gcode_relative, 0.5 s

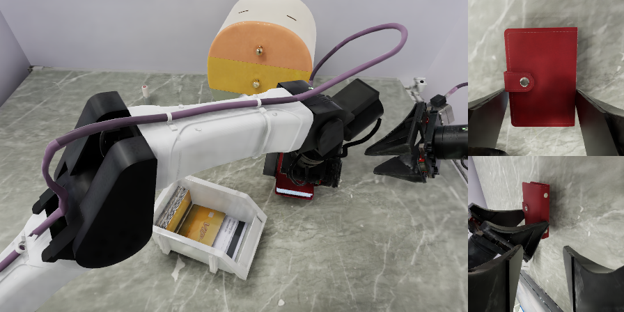R 345 -292 99, 47 69 -55, -13 -56 -82, 50. L 347 -152 39, 55 -9 -83, -20 -98 -2, 76. Camera -14 -20 501, 66 -1 -75, 1 -100 3

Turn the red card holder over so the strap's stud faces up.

T2 G91 G1 X0.1 Y0.6 Z-6.4 A0.0 B0.0 C0.0 S57.9
